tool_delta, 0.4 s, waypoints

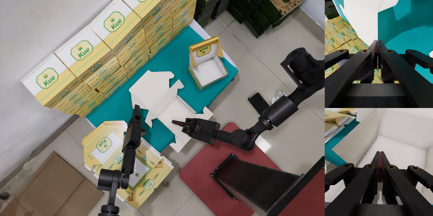R 66 1184 82, -73 64 27, 35 0 94, 0. L -114 1121 142, 3 60 80, -48 71 -51, 1. Camera 1204, 0 99 13, 100 0 0

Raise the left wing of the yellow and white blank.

R498500500500499500500 L511491481500500502499
